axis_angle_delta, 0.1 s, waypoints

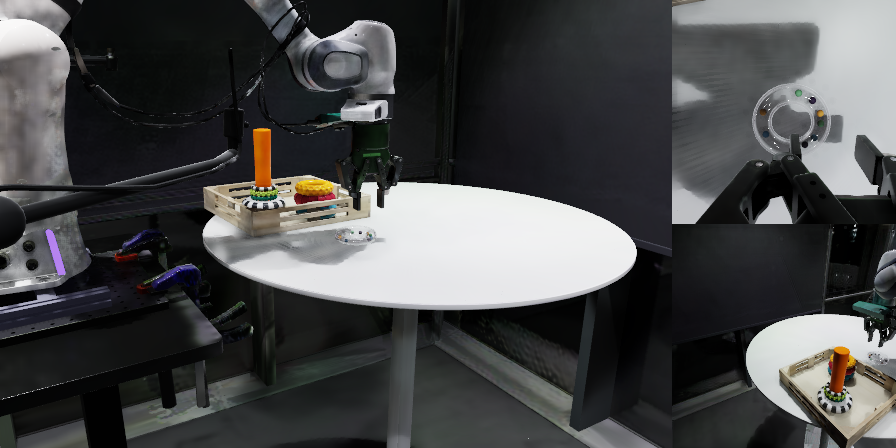R 601 -60 74, -1 0 -100, 99 -11 -1, 49. Camera -48 -1037 359, 49 83 -27, 86 -50 0

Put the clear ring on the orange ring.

position: 0.1 0.0 -3.8; rotation: -0.19 -0.90 0.40 0.5; gripper: 4.8
